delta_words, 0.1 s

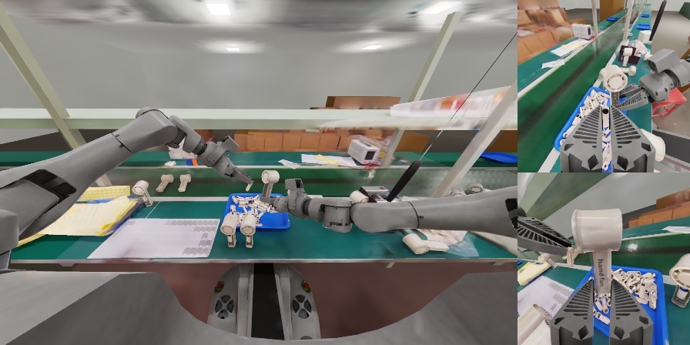R 34 447 532, -55 44 71, 83 32 46, 39. L -41 353 544, 65 71 27, 38 0 -93, 16. Base. Camera 601, 0 50 87, 100 0 0

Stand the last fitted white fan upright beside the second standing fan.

R left 28 down 7 away 9 tipnear 5 cw 5 tipleft 14 close 39 L right 12 down 8 away 4 tipaway 0 close 16 B500500500
